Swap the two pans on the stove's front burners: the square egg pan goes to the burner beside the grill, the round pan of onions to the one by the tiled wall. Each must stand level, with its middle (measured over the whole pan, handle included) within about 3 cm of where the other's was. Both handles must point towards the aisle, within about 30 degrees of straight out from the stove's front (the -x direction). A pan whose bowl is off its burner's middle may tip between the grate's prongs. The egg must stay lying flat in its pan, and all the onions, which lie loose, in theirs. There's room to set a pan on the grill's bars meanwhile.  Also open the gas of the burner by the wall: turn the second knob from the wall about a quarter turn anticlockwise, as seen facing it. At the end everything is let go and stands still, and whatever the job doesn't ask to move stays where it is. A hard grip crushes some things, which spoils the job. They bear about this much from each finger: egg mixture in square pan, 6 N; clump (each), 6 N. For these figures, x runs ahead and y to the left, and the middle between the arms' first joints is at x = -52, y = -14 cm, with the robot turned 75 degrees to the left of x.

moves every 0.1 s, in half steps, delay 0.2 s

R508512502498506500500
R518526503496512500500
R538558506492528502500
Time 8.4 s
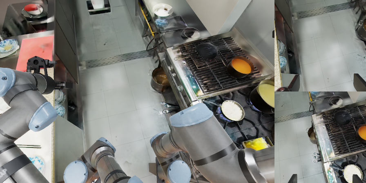C563 R610573336499588548600501500087 L412649333501589546600498502087

R556584509488540501500
R577620515484556501500
R593648520482568501500
R601670524482576499500
R602684528484582497500
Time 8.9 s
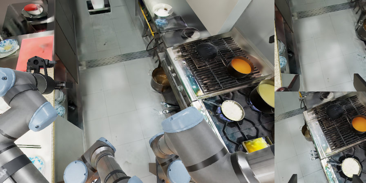C563 R617583337505590543599502484087 L412649333501589546600498502087

R600694530488582495500
R596700532493584492500
R590702536499582490500
R586704535501580488500
R580706537507578484500
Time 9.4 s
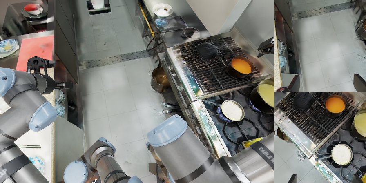C563 R633611342522593529584498445087 L412649333501589546600498502087

R574708539509578483500
R568710538513576481500
R562714538517576481500
R552718535521576479500
R544718531525576478500
